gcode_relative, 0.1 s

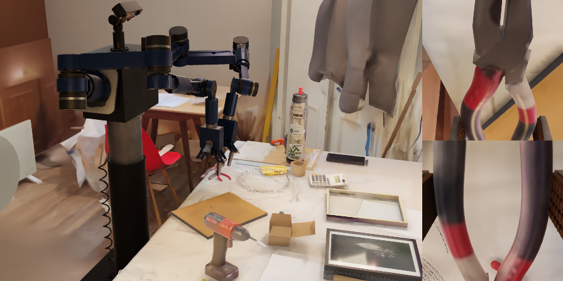R 340 -36 88, 0 0 -100, -100 9 0, 52. L 342 45 85, -5 -43 -90, 100 -10 -1, 75. Camera 935 -1677 852, -32 88 -34, 94 34 0

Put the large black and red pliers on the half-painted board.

T1 G91 G1 X0.0 Y0.0 Z0.0 A0.0 B0.0 C0.0 S11.2
T2 G91 G1 X0.4 Y-1.2 Z-0.9 A0.1 B0.3 C0.0 S72.0
